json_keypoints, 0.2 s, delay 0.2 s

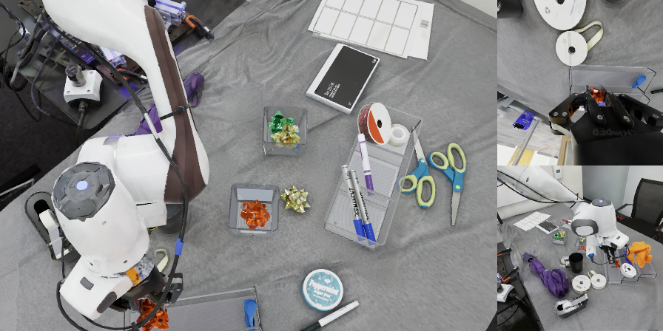R 631 -461 98, 19 -15 -97, 64 77 1, 29. Camera 832 -431 847, -31 34 -89, 75 66 0
{"arm": {"points": [608.3, -443.2, 214.7, 614.9, -479.6, 98.0, 646.3, -442.2, 98.3]}}

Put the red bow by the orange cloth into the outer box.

{"arm": {"points": [590.3, -431.8, 230.0, 602.8, -455.7, 112.6, 615.7, -440.4, 112.6]}}
